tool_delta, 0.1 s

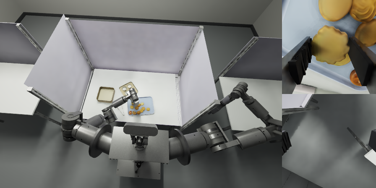R 635 1057 392, 0 100 1, 81 -1 58, 96. L -75 1376 591, 0 100 0, 61 0 -79, 41. Camera 1428, 1 89 46, 100 -1 0

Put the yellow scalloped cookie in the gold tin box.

L501500487500500500497
